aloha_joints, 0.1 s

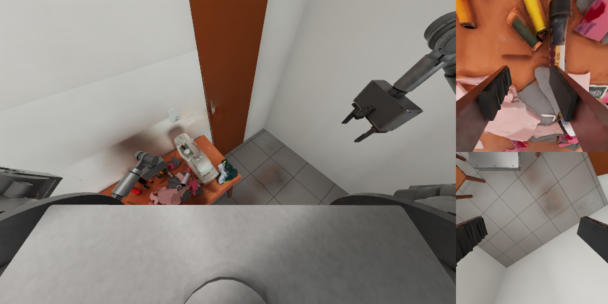R joints 13 22 14 -110 101 120 -28, 427 -526 633, -1 -1 -100, 100 0 -1, 96. L joints 80 77 -87 -79 -6 92 -62, 441 521 85, -1 0 -100, 71 -71 0, 41. Torso joints 340. Base. Camera 62 -1 1038, 53 0 -85, 0 -100 0
[1.393, 1.351, -1.521, -1.383, -0.109, 1.600, -1.091, 0.42, 0.226, 0.391, 0.246, -1.926, 1.769, 2.088, -0.491, 1.00, 0.340, 0.000, 0.000, 0.000]

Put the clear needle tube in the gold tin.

[1.320, 1.382, -1.516, -1.301, -0.080, 1.589, -1.160, 0.42, 0.226, 0.391, 0.246, -1.926, 1.769, 2.088, -0.491, 1.00, 0.340, 0.000, 0.000, 0.000]
